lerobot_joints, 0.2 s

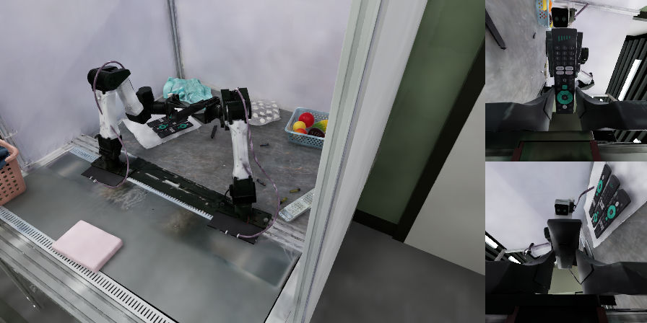R joints 34 122 66 50 -47 90, 343 100 159, 16 99 -7, -8 -6 -99, 44. L joints -2 102 27 77 65 -97, 303 129 161, 39 -92 2, 9 6 99, 48. Camera -712 -644 902, 70 33 -64, 43 -90 0
{"right_j1.pos": 34.3, "right_j2.pos": 121.6, "right_j3.pos": 66.4, "right_j4.pos": 49.8, "right_j5.pos": -47.4, "right_j6.pos": 90.1, "right_grip.pos": 49, "left_j1.pos": -2.1, "left_j2.pos": 102.4, "left_j3.pos": 26.7, "left_j4.pos": 77.0, "left_j5.pos": 65.5, "left_j6.pos": -96.9, "left_grip.pos": 53}

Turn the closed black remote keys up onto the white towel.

{"right_j1.pos": 34.4, "right_j2.pos": 121.6, "right_j3.pos": 66.4, "right_j4.pos": 49.8, "right_j5.pos": -47.0, "right_j6.pos": 90.0, "right_grip.pos": 0, "left_j1.pos": -2.1, "left_j2.pos": 102.4, "left_j3.pos": 26.8, "left_j4.pos": 76.9, "left_j5.pos": 65.5, "left_j6.pos": -96.8, "left_grip.pos": 5}
